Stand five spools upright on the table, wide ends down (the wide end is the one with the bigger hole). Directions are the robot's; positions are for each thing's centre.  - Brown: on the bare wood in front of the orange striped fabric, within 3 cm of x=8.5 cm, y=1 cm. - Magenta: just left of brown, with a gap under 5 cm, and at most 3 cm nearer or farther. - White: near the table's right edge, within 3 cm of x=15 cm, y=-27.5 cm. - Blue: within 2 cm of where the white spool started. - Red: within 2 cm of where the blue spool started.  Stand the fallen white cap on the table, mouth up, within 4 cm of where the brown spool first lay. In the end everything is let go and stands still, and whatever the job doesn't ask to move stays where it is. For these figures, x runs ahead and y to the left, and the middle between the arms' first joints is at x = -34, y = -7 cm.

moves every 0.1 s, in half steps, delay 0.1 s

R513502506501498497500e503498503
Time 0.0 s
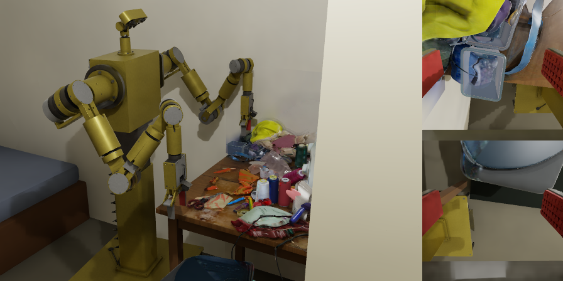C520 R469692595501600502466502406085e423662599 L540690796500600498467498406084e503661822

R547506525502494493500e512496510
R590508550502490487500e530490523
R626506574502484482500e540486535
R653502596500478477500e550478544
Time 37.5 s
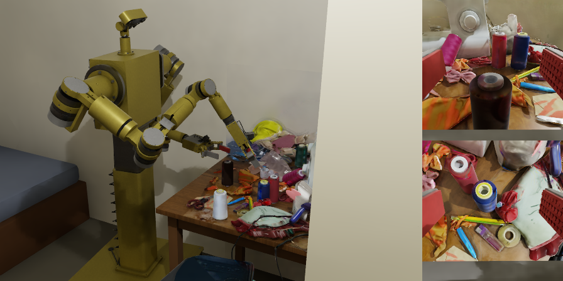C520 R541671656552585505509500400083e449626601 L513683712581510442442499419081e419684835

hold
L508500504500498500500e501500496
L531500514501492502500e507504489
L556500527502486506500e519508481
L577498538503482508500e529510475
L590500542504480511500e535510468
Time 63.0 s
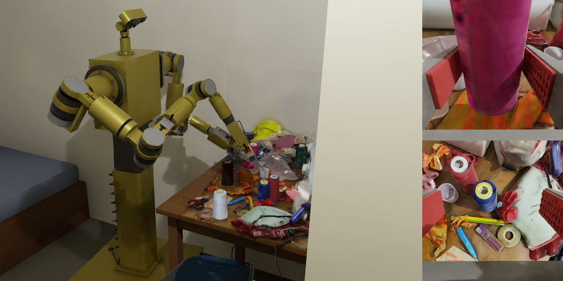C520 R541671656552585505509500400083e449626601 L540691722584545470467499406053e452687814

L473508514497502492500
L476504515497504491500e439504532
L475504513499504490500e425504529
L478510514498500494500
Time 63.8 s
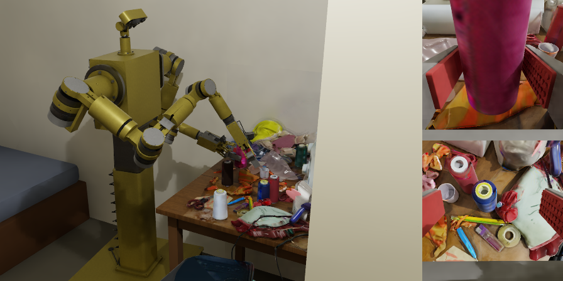C520 R541671656552585505509500400083e449626601 L531693727588532466464499407053e432688827

L476516515497502492500
L477514513497502491500e458490530
L477514513499502492500e449488523
L483524511
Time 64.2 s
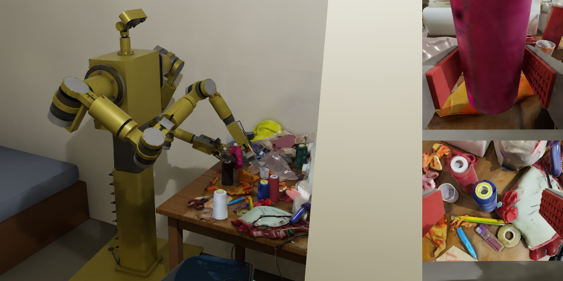C520 R541671656552585505509500400083e449626601 L526695730590525464463499407053e425686833

L491528505499502498500
L495528504
L495526504501500496500e474494503
L494526502e468492499
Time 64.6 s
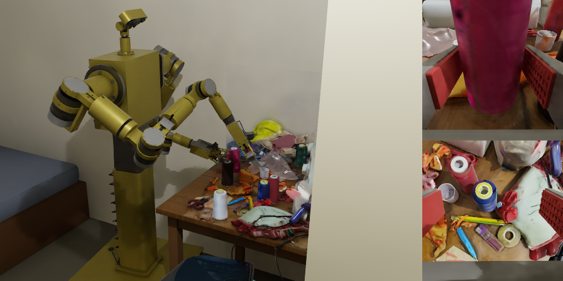C520 R541671656552585505509500400083e449626601 L525700731590522463462499408053e423685836

L493532505
L493528505499500498500
L495518504
L498510501
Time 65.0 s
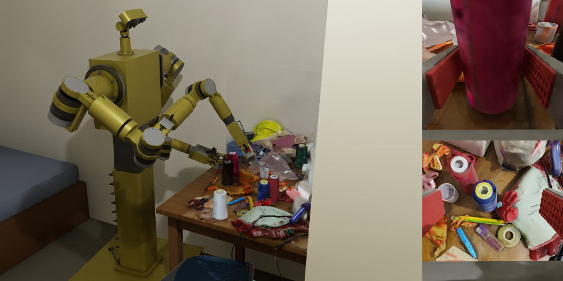C520 R541671656552585505509500400083e449626601 L523707731590522463462499408053e420684836

L500508500e484496497
L502506499500500500514e484496497
L501504502500500500512
L501500502500500500509
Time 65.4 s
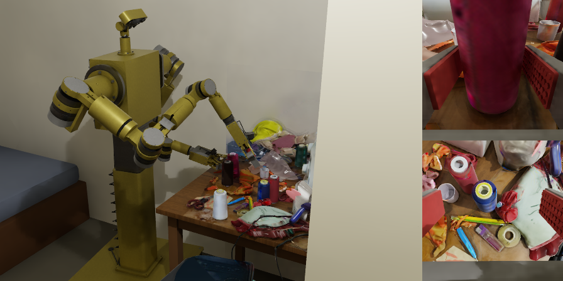C520 R541671656552585505509500400083e449626601 L523707732590521463462500407062e419684836

hold
hold
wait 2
L470478511
L442458523
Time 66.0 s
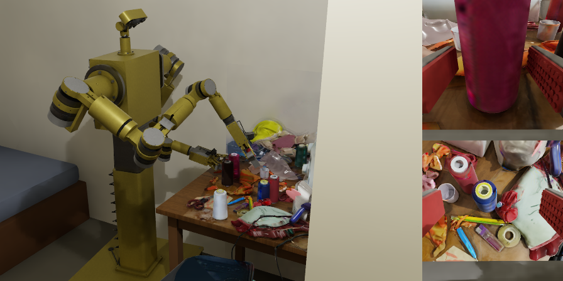C520 R541671656552585505509500400083e449626601 L522705733591521463462500407063e417683838

L429452528
L426448531
L457474517e453476517
L489498504e475488502
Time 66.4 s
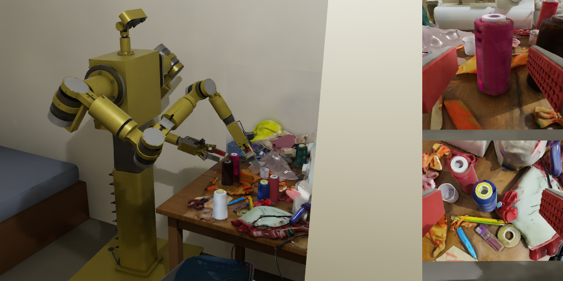C520 R541671656552585505509500400083e449626601 L508696738590522463462500408063e408679842

hold
hold
hold
hold
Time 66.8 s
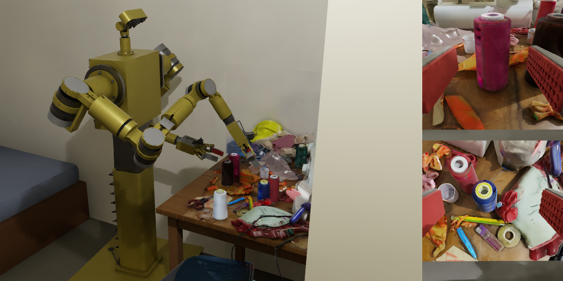C520 R541671656552585505509500400083e449626601 L508697738590522463462500408063e406678843

hold
hold
hold
hold
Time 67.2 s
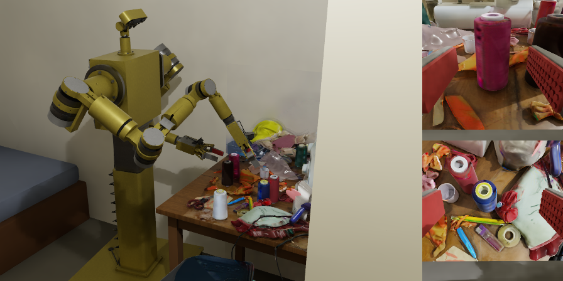C520 R541671656552585505509500400083e449626601 L508697738590522463462500407063e406678843

hold
hold
hold
hold
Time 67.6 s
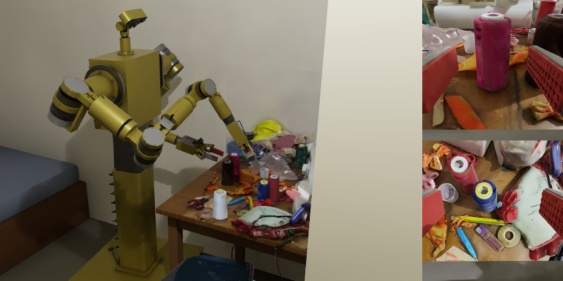C520 R541671656552585505509500400083e449626601 L508697738590522463462500407063e406678843

hold
hold
hold
hold
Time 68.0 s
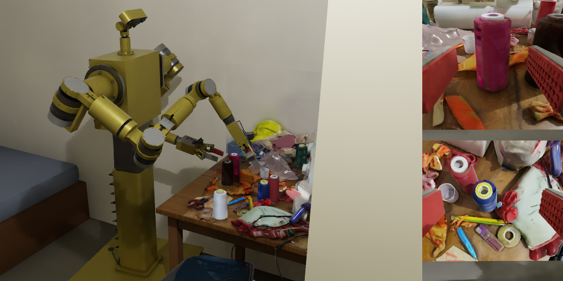C520 R541671656552585505509500400083e449626601 L508697738590522463462500407063e406678843

done
